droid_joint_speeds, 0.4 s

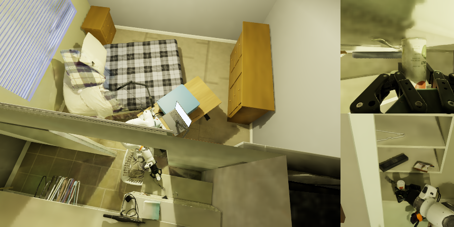R joints -16 78 102 -117 -118 149 46, 662 -288 862, 94 -14 -30, 15 99 0, 41. Camera 726 -186 2770, -29 21 -93, 58 81 0

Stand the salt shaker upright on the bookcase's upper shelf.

[0.08, -0.21, 0.27, 0.34, 0.42, -0.25, -0.21, 0.99]
